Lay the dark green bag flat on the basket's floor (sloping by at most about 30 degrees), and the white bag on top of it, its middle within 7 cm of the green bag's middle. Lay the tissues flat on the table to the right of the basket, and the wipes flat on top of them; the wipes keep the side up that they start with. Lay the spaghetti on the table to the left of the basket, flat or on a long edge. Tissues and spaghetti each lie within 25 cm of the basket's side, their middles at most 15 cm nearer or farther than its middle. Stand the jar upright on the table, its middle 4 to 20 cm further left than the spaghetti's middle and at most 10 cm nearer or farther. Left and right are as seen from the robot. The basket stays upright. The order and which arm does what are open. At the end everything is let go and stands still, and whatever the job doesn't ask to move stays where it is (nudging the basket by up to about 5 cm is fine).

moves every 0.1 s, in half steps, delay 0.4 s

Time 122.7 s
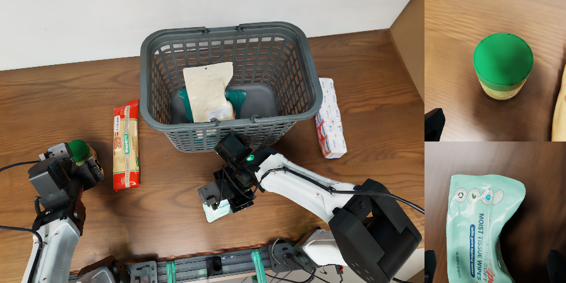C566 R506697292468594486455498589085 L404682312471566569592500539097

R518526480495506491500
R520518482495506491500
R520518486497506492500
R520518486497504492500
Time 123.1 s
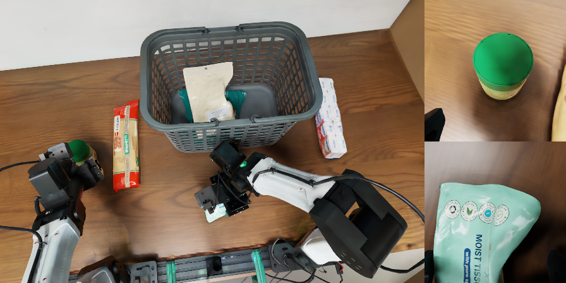C566 R504703291468594486455499589085 L404682312471566569592500539097

R520518486497504492500
R515514490499504494500
R511510495
R506504499500502498476
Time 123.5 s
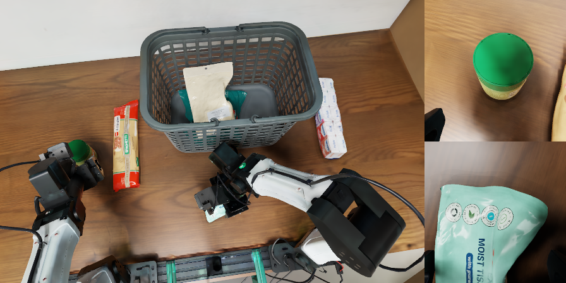C566 R504704290469594485456500590085 L404682312471566569592500539097

R502500500500500498476
R500500500500500500489
hold
hold
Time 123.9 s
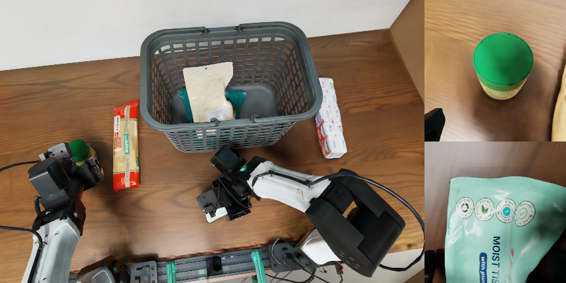C566 R506706288471594484457502590079 L404682312471566569592500539097

hold
R500500500500500500490
R500500500500500500490
R500498500500500500494
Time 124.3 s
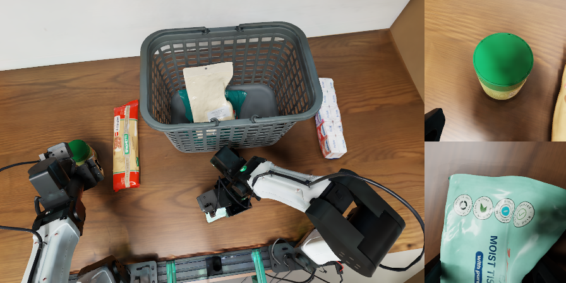C566 R506706289472595484457502590062 L404682312471566569592500539097

hold
hold
hold
R500500500500500500490
R500500500500500500490
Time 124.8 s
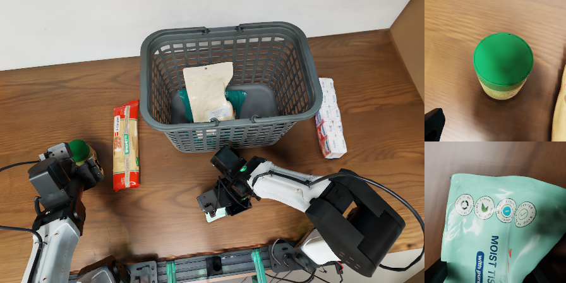C566 R506706289472595484457502590054 L404682312471566569592500539097

R500500500500500500491
R500500500500500500491
R500500500500500500491
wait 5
R500482500
R500466500
R495444506
R480426520509500509490
R473414527511500511490
